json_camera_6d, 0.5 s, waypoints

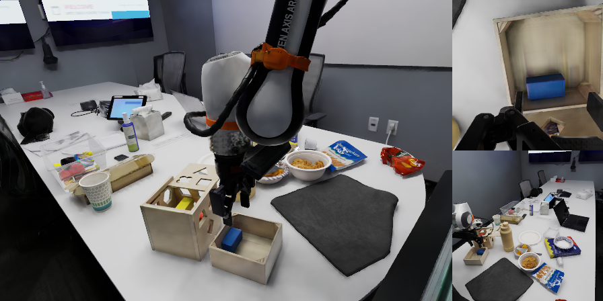R 25 146 601, 10 91 41, -57 39 -72, 71. Camera 495, -9 -90 -42
{"arm": {"position": [0.025, 0.146, 0.601], "rotation": [0.815, 0.165, -0.556, -0.572, 0.388, -0.723], "gripper": 0.071}}

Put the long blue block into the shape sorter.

{"arm": {"position": [0.016, 0.159, 0.613], "rotation": [0.852, 0.145, -0.503, -0.515, 0.400, -0.758], "gripper": 0.071}}
